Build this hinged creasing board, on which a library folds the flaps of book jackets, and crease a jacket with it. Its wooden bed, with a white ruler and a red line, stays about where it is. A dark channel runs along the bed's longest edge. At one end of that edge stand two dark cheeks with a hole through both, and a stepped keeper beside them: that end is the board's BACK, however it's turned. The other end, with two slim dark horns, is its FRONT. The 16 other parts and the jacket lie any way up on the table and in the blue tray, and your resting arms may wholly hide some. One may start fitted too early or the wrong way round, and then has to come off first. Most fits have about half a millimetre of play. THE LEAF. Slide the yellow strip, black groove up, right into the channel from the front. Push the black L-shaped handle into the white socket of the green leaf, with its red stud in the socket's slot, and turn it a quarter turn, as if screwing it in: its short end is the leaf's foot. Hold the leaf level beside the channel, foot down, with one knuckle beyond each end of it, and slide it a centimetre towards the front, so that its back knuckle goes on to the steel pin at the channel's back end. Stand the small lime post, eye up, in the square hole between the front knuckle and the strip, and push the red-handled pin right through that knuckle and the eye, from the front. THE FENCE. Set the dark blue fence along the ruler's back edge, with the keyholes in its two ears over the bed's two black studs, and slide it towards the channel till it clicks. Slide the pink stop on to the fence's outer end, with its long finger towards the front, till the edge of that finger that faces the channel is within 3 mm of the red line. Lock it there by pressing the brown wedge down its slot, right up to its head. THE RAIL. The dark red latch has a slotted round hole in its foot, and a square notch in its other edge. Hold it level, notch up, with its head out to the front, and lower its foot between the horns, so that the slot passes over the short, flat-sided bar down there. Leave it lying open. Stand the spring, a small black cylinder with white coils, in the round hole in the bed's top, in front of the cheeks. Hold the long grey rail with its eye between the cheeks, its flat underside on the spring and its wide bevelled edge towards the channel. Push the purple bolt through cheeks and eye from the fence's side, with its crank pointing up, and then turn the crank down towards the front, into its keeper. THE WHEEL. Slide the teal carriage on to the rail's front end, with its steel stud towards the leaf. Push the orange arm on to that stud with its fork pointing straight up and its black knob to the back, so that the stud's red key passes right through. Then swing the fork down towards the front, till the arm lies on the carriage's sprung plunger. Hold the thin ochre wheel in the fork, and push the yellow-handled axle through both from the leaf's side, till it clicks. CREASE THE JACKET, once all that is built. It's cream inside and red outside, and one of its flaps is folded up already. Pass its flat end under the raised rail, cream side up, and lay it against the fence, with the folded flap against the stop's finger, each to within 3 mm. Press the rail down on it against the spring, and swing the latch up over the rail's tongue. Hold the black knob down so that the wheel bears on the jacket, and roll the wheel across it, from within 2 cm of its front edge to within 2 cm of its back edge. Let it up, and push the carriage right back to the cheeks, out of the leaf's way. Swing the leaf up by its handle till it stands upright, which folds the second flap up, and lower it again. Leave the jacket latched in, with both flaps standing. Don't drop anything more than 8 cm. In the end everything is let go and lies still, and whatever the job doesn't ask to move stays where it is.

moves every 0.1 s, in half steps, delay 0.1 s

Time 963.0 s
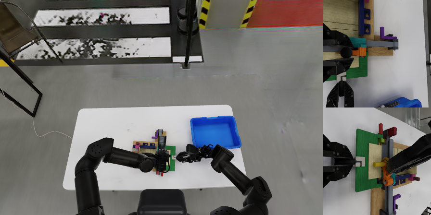C561 R521826340430571504505499600015e600743269 L496812346503589546600500494024e418715310

R502506499 L493508498
R502506499 L492508496
R502506499 L492508496
R502506499 L492508496
R502506499 L492508496
R502506499 L492508496
R502506499 L494508495
R502506499 L494508495
R502506499 L492508496
R502506499 L493508500
R502506499 L492508503
R502506499 L493508510
R502506499 L492508516
R502506499 L492508516
